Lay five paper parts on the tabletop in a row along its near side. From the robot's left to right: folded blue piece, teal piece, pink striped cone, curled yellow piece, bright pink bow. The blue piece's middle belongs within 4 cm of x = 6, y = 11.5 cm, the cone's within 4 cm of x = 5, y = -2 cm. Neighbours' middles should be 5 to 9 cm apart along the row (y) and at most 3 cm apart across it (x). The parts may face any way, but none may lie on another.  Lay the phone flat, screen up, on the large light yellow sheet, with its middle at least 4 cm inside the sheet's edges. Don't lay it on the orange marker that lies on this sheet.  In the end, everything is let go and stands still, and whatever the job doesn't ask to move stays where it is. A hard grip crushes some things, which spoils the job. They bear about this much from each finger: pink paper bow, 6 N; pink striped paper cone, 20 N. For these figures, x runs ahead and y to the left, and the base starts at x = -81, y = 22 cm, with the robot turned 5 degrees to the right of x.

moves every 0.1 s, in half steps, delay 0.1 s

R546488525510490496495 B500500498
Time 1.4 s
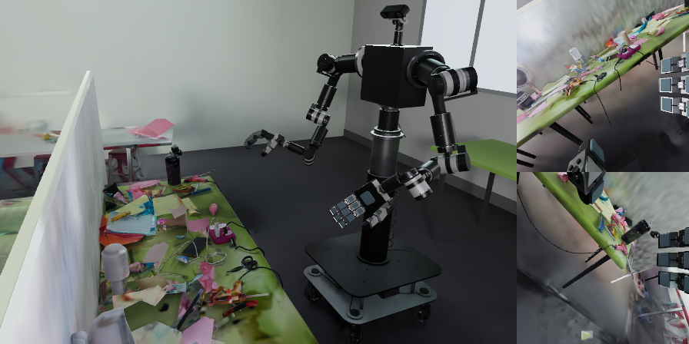C520 R504669806452577459555490417111e606627852 L598681602431533436434509575114e686628625 E500545

R592478550522480489495
R607474561527476487496
R606476563527476487494
R610476560527476487495
R609476562527476487494
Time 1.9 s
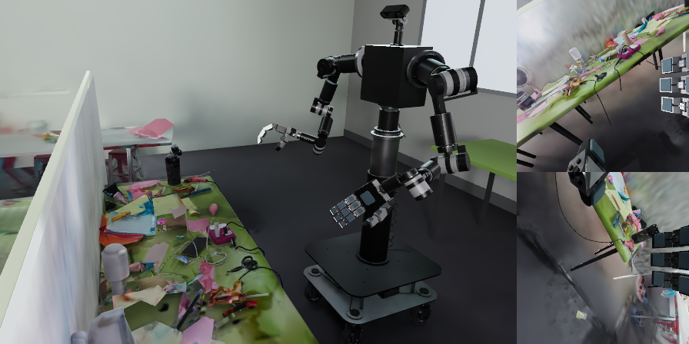C520 R531662822468590471571503430098e615616882 L598681602431533436434509575114e686628625 E500545

R609474561527476487496
R604474562528478490494
R607474561527478487496
R607476561527476487494
R605474560527476487496
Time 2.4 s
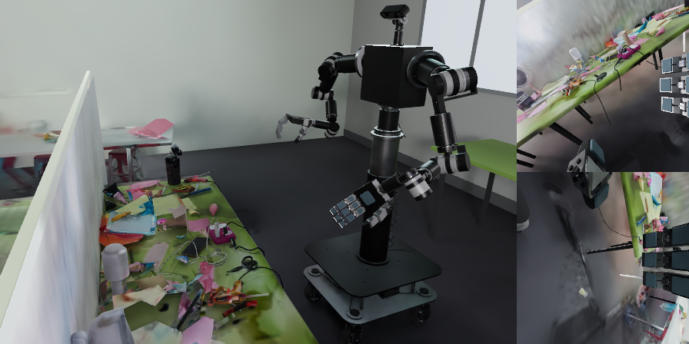C520 R559655837482598489586510450084e617593906 L598681602431533436435509575114e686628625 E500545

R603472559527478487495
R607474561527476487496
R605474560526476489494
R605474560528478490496
R604472557529478488494
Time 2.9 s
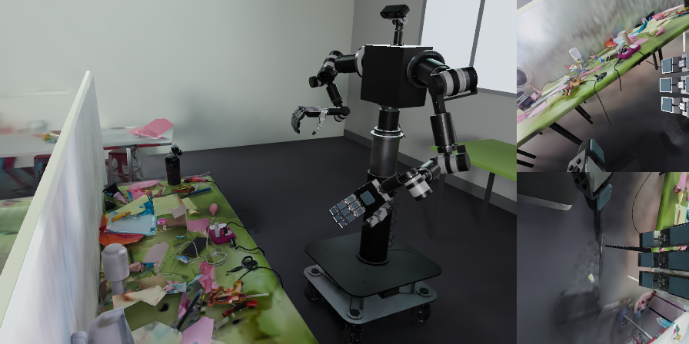C520 R585648851491599509595511471069e615574917 L598681602431533436435509575114e686628625 E500545

R560484533516488492500
R514496508
hold
hold
B505500504
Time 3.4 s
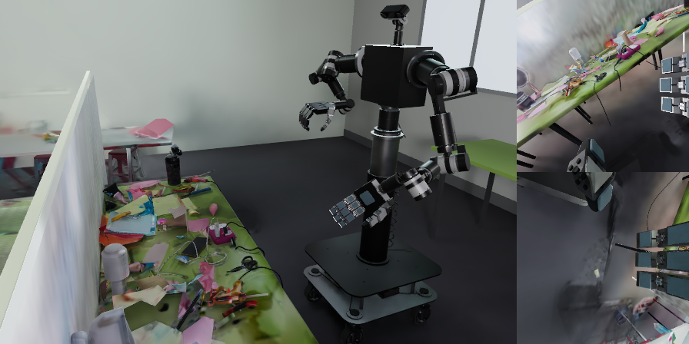C520 R593646855494599515597510477071e613567919 L597681602431533436435509575114e685628625 E500545

B510500507
B515500510
B518500511
B519500512
B519500513
B519501513
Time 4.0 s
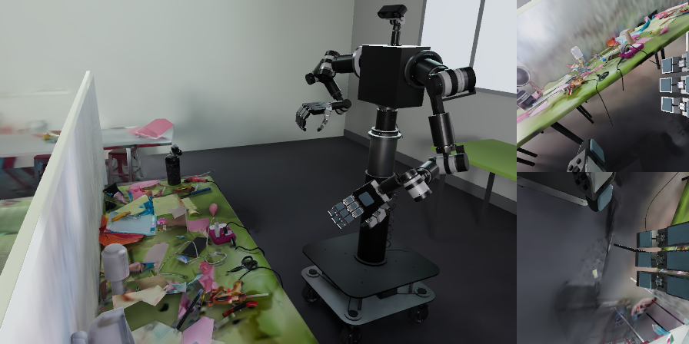C520 R586646852494599515597510479071e606567916 L595681599432533435433509574114e683628624 E500545

B519501513
B519501514
B519501514
B519501514
B519501513
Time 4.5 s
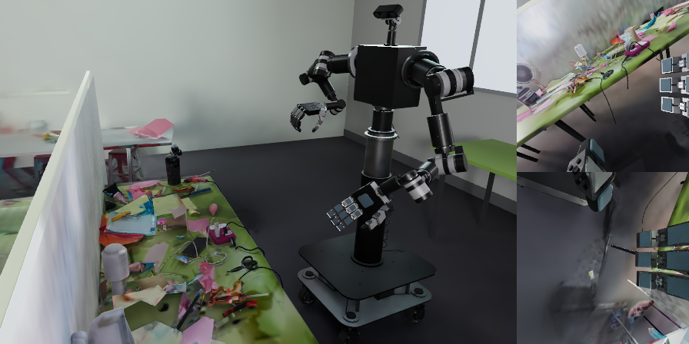C520 R577646847493599515598510482071e595567912 L594681595434533433431509572114e681628622 E500545

B519502513
B519502513
B520502513
B520501514
B520501514
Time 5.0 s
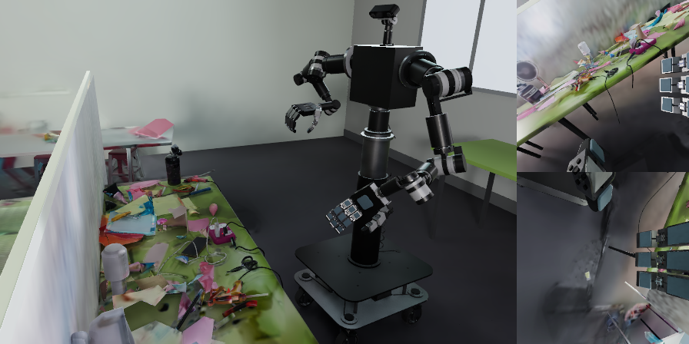C520 R569646842493599515598510485071e585567907 L593681590436533431429509570114e679628620 E500545

B519501514
B519502514
B519502513
B519502513
B520501513
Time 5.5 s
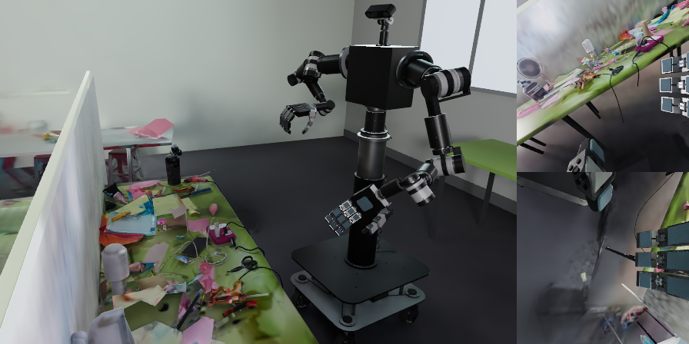C520 R559646836492599515599510488071e573567902 L592681585438533429427509567114e677628618 E500545

B520501513
B520501514
B519502514
B519502514
B519502513
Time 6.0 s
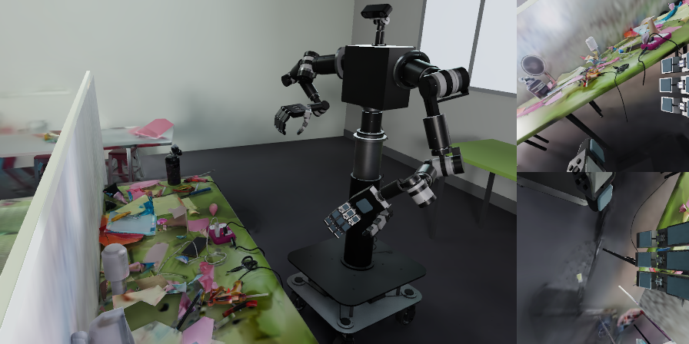C520 R552646830492599515599510491071e564567897 L591681581440533427425509565114e675628616 E500545

B519501513
B519501514
B519501513
B520501513
B520502514
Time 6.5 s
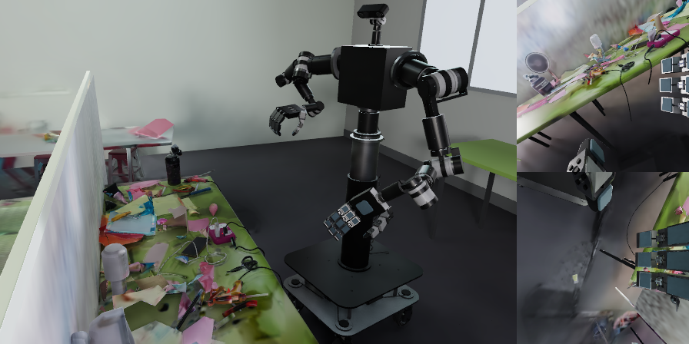C520 R544646825491599514599510493071e554567892 L591681576442533425423509563114e674628614 E500545

B520502514
B520502514
B519501513
B519501513
B519501513
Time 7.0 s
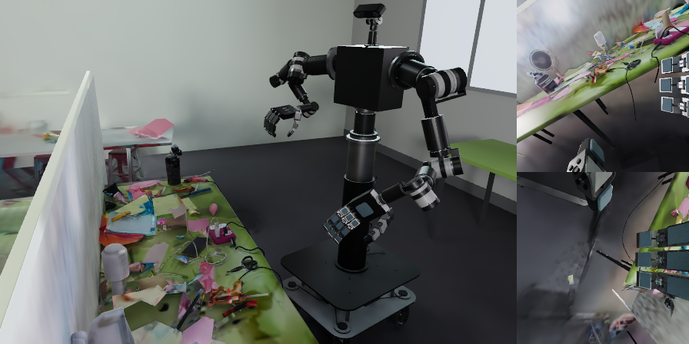C520 R535646818491599514599510497071e543567885 L590681571445533423421509561114e672628611 E500545

B519501513
B520501514
B520501514
B520502514
B520502513
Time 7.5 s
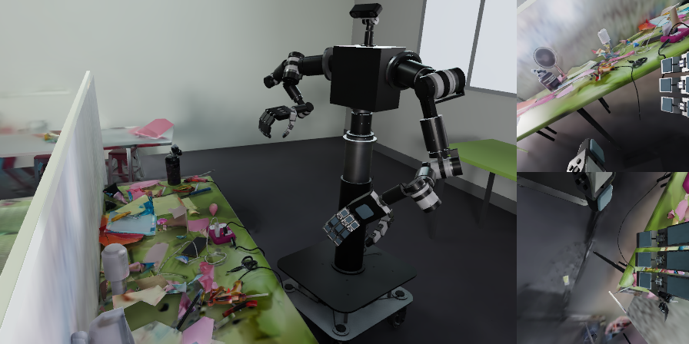C520 R527646811490599514600510500071e534567879 L589681566447533422419509558114e670628609 E500545

B519502513
B519501514
B519501514
B519501514
B520501513
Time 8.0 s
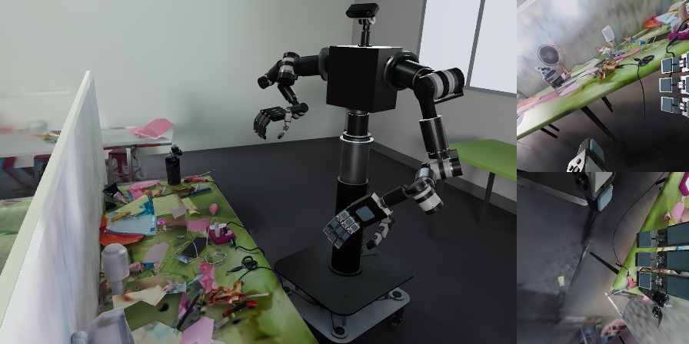C520 R520646805490599514599510503071e524567872 L589681562450533420418509556114e668628606 E500545

B520501513
B520501513
B520502513
B519502514
B519502514
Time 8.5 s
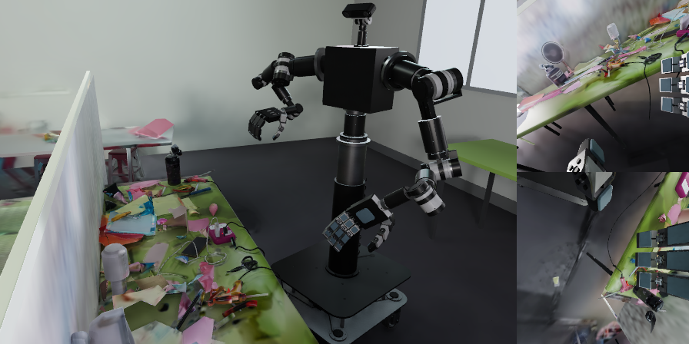C520 R513646798490599513599510505071e515567866 L589681557452533419416509553114e667628604 E500545

B519501514
B519501513
B520501513
B520501513
B520501513
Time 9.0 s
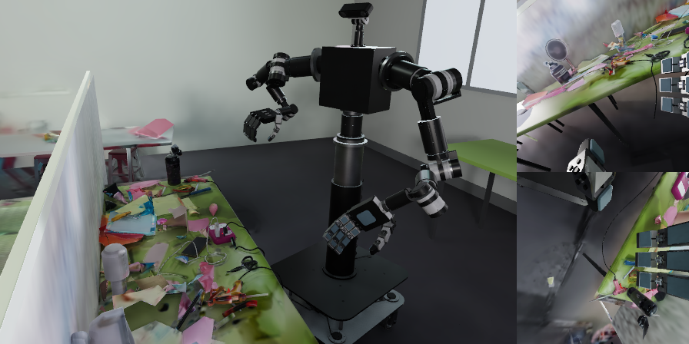C520 R506646791489599513599510508071e507567859 L589681553454533418415509551114e666628602 E500545

B520501514
B519501514
B519502514
B519502513
B519502513
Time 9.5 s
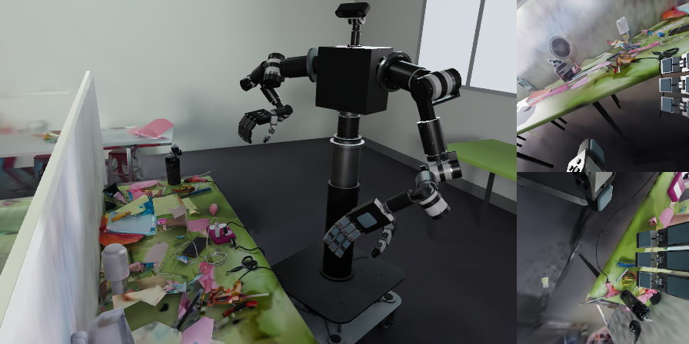C520 R499646783489599513599510511071e497567851 L589681547457533416413509548114e664628599 E500545

B520501513
B520501514
B520501514
B520501514
B520501514
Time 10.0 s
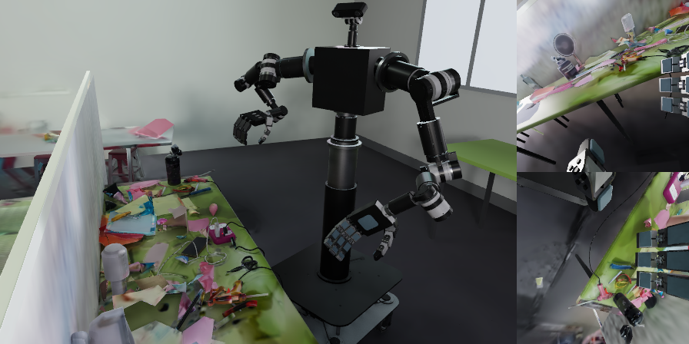C520 R492646776489599512599510514071e488567844 L589681542459533415412509546114e663628596 E500545

B520501513
B519501513
B519501513
B519501513
B520501514
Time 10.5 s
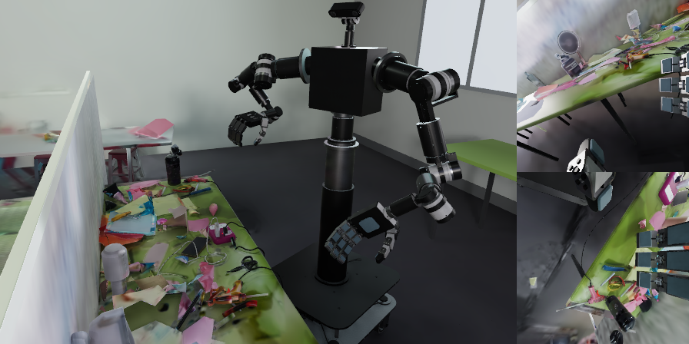C520 R486646769488599512598510517071e481567837 L590681538461533414410509544114e662628594 E500545

B520501514
B520501514
B520501514
B519501513
B519501513
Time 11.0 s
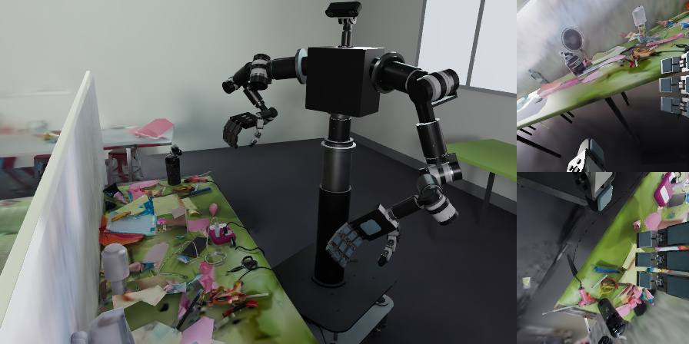C520 R479646760488599512598510520071e472567828 L590681533464533413409509541114e661628591 E500545

B519501513
B520501513
B520501514
B520501513
B520502514
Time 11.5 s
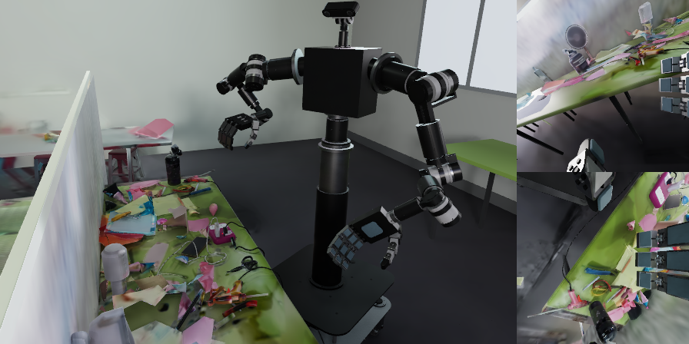C520 R474646753488599511597510523071e465567820 L591681529467533412408509538114e660628589 E500545

B520502514
B520501514
B520501513
B519501513
B519501513
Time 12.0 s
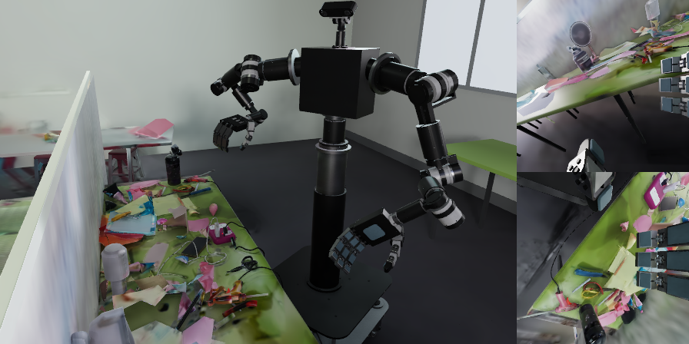C520 R468646745487599511596510525071e457567811 L592681524469533411407509535114e659628586 E500545

B519501513
B520501513
B520501514
B520501514
B520501514
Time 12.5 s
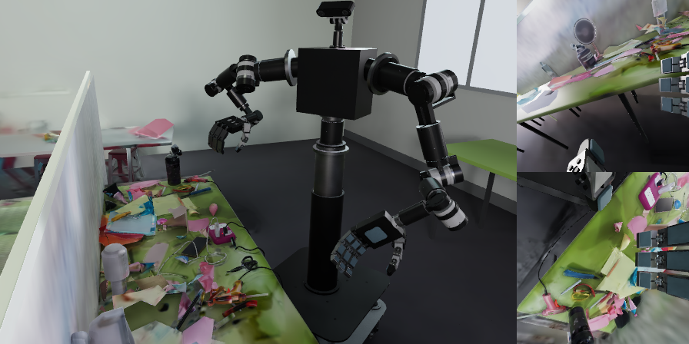C520 R463646736487599511595510528071e450567803 L593681519472533410406509533114e658628583 E500545

B520501514
B520501514
B520501513
B519501513
B519501514
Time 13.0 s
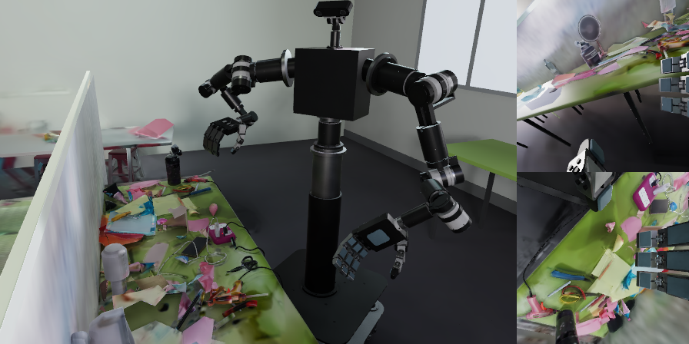C520 R458646728487599510595510531071e442567794 L594681515475533409405509530114e657628580 E500545

B519501513
B520501513
B520501514
B520501513
B520501514
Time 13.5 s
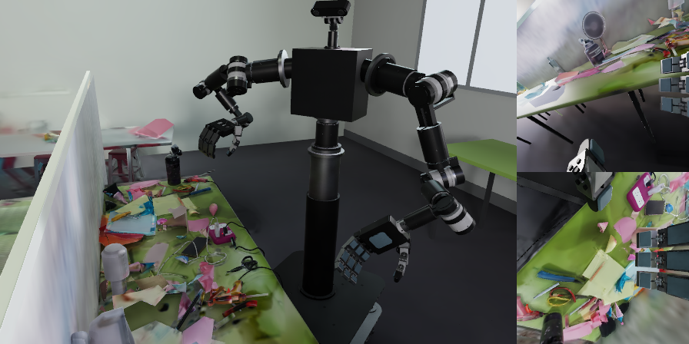C520 R453646719486599510594510534071e436567785 L595681510477533408404509527114e656628578 E500545

B520501514
B520501514
B520501514
B520501513
B519501513
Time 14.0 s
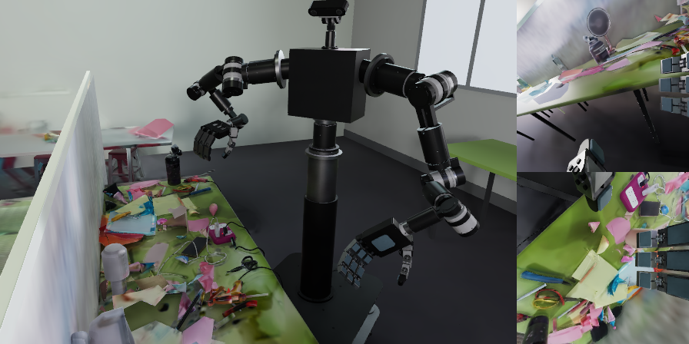C520 R447646709486599509592510537071e428567774 L597681505480533408403509524114e656628575 E500545

B519501513
B519501513
B520501513
B520501514
B520501514
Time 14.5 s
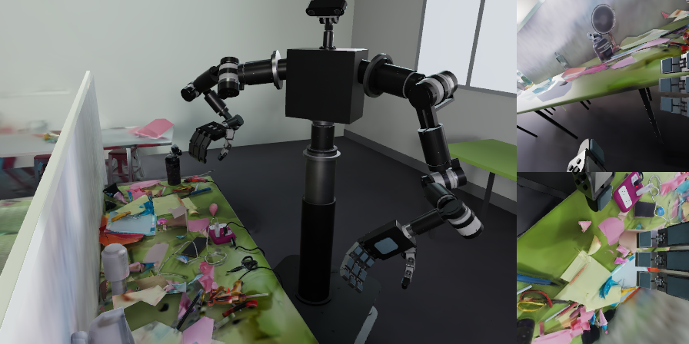C520 R443646700486599509591510539071e422567764 L598681500483533407403509521114e655628572 E500545

B520501514
B520500514
B520500514
B520500513
B520501513
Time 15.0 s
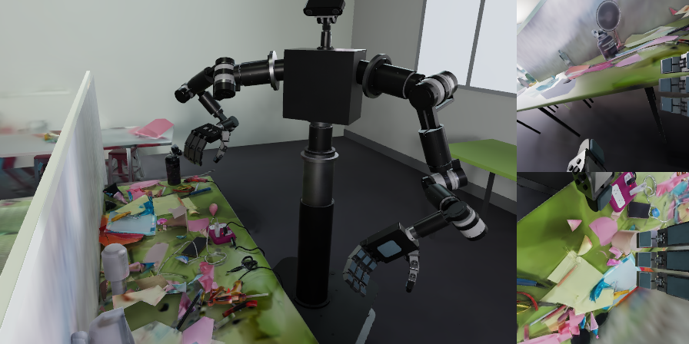C520 R439646692485599508590510542071e417567756 L600681496486533407402509518114e655628569 E500545

B515501510
B510501506
B505501504
hold
hold
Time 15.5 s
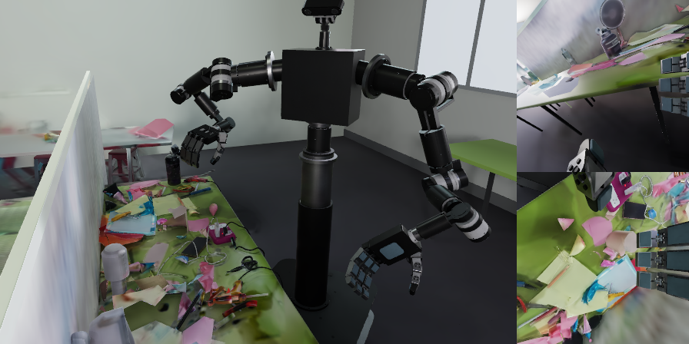C520 R437646687485599508590510543071e413568750 L601681494487533407402509517114e655629568 E500545

hold
R500514500e499514498 L500514500e500514500
R500528500e499528498 L500528500e500528500
R500536500e500534500 L500536500e500536500
R500536500e500534500 L500534500e500536500
R500534500e499534498 L500534500e500534500
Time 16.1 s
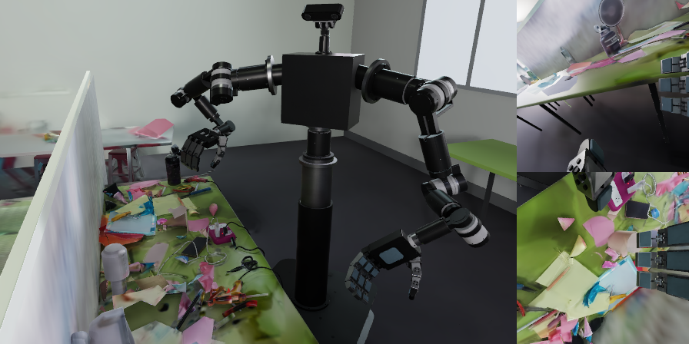C520 R437652687485599508590510543071e413573750 L601687494487533407402509517114e655635568 E500545

R500534500e499534498 L500536500e500534500
R500536500e499534498 L500536500e500536500
R500536500e500534500 L500534500e500536500
R500534500e500534500 L500534500e500536500
R500534500e499534498 L500536500e500536500
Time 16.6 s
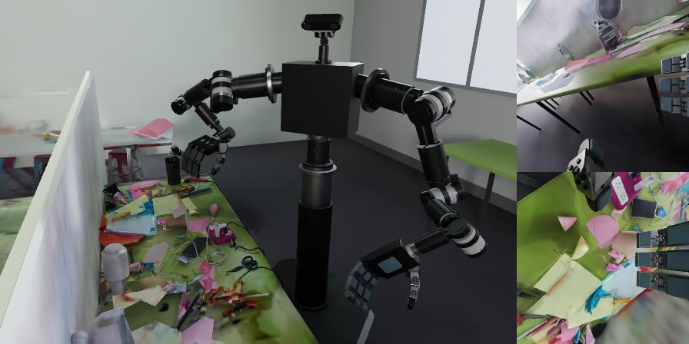C520 R437660687485599508590510543071e413582750 L601695494487533407402509517114e655643568 E500545

R500536500e499534498 L500536500e500536500
R500536500e500534500 L500536500e500534500
R500536500e499534498 L500534500e500534500
R500534500e497534499 L500534500e500536500
R500534500e497534499 L500536500e500536500
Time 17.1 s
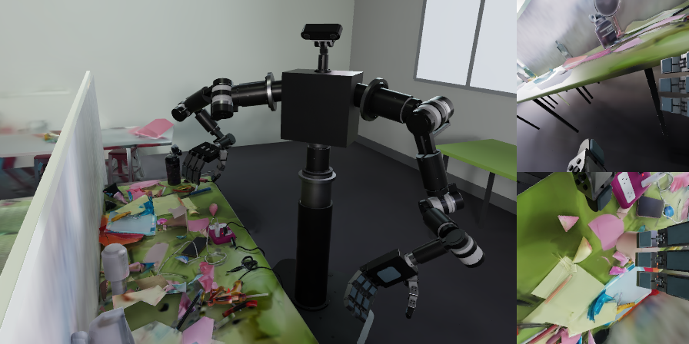C520 R437669687486599508590509543071e413591750 L601704494487533406402509517114e655652568 E500545

R499536498e500534500 L500536500e500536500
R499536498e500534500 L500534500e500536500
R500536500e499534498 L500534500e500536500
R501536502e499534498 L500536500e500534500
R500534500e499534498 L500536500e500534500
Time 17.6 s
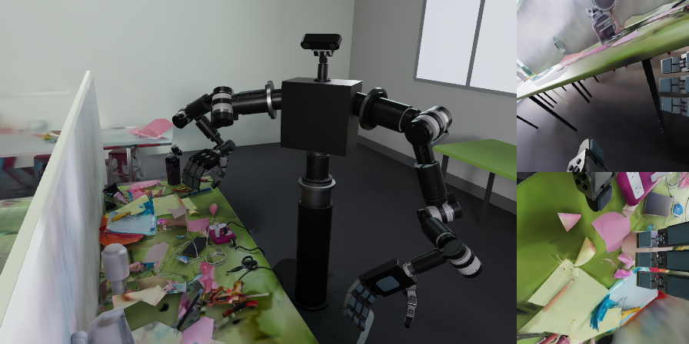C520 R437679687485599508590510543071e413600750 L601714494487533406402509517114e655661568 E500545

R500534500e497534499 L502534499e500536500
R500524500e500522500 L500522500e500524500
R500512500e500510500 L500512500e500512500
R500506500e500504500 L500506500e500506500
R500504500e497504499 L500506500e500508500
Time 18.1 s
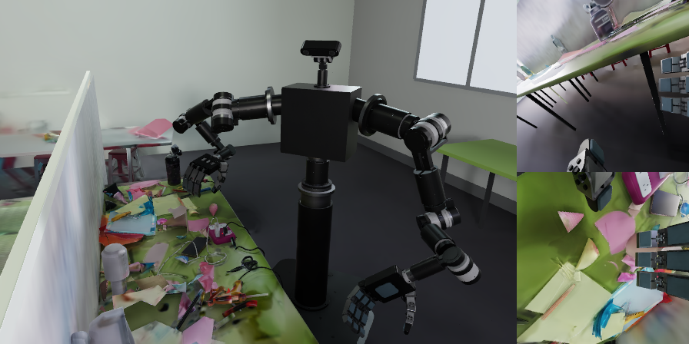C520 R437683687485599508590510543071e413605750 L601718494487533406402509517114e655665568 E500545

R500504500e497504499 L500506500e502510499
R499506498e498504501 L500504500e502512499
R500508500e500506500 L500506500e500510500
R498506501e498504501 L500506500e500506500
R500504500e498504501 L500506500e500508500
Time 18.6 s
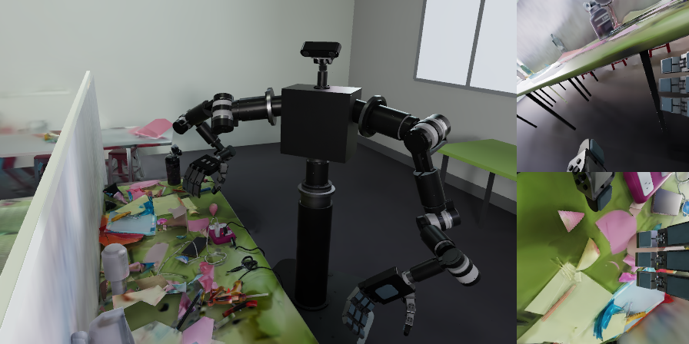C520 R437684687485599508590510543071e413606750 L601719494487533406402509517114e655667568 E500545

R500504500e498506501 L500504500e500510500
R500506500e498506501 L500504500e502512499
R500508500e500506500 L500508500e500510500
R500506500e500504500 L500506500e500508500
Re497504499 Le500508500
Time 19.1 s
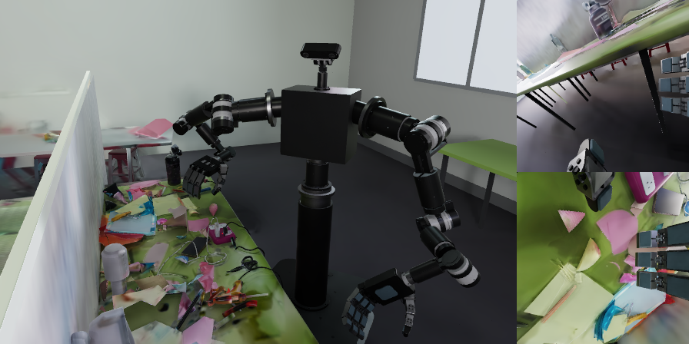C520 R437685687485599508590510543071e414607750 L601720494487533406402509517114e655668568 E500545

Re497502499 Le502508499
Re498500501 Le502508499
Re498500501 Le500508500
Re498500501 Le500508500
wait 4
R508500514493520499500
R516500530487540498500
R523502533486548496494
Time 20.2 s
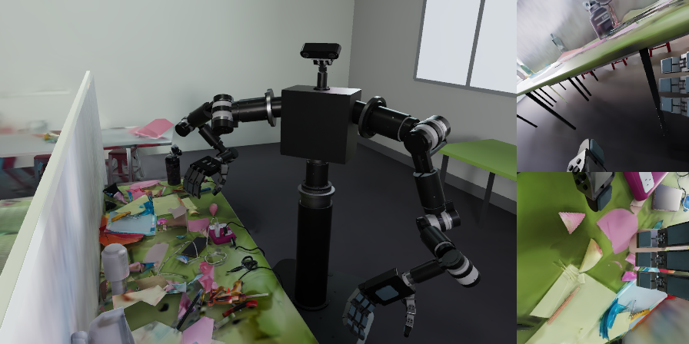C520 R438685689487599506595511531071e421612752 L602720494488533406402509516114e655668568 E500545

R523504535486550496494
R523528533487546498500
R518550529490540499500
R510568515495522498500
R504578503499506498500
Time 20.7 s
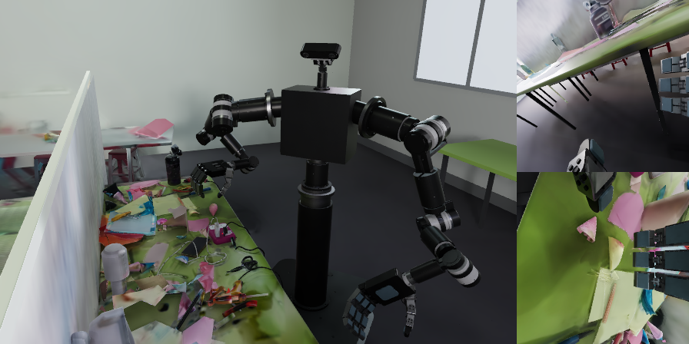C520 R443695696490600499599510493064e444623757 L602720494487533406402509516114e655668568 E500545

R500546500
R500512500
hold
hold
R503528501501500502500
R505556502
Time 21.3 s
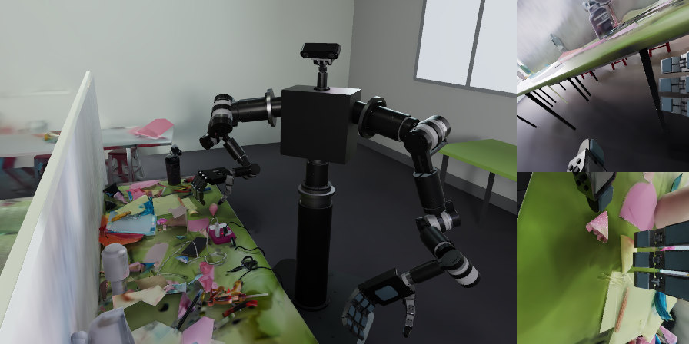C520 R443703697490599500599510493064e449629755 L601720494487533406402509517114e655668568 E500545

R504554500
R502544499
R498530501500502500492
R496518500501502502492
R495510498500500500492
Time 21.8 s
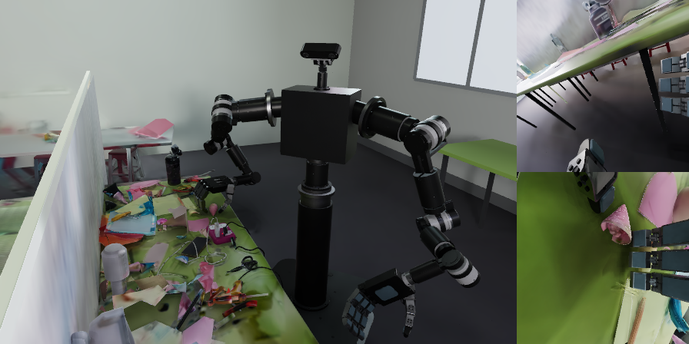C520 R443713697489599500599511492050e454635752 L601720494487533406402509517114e655668568 E500545

R495506498500500500490
R494506501500500500493
R493506499500500500491
R496506500500500500492
R498506501500500500490
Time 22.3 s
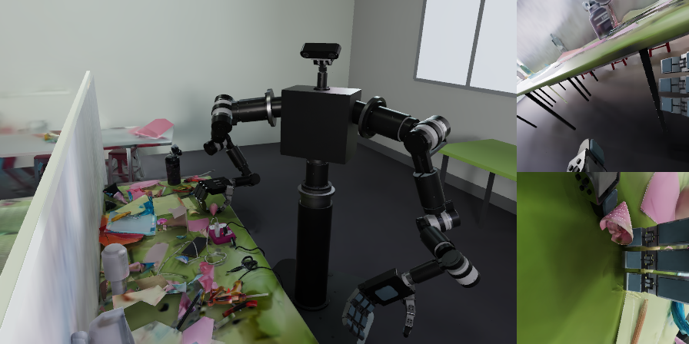C520 R442714696490599500599510492026e454636751 L601720494487533406402509517114e655668568 E500545

R498502501500500500484
R500502500500500500481
hold
hold
hold
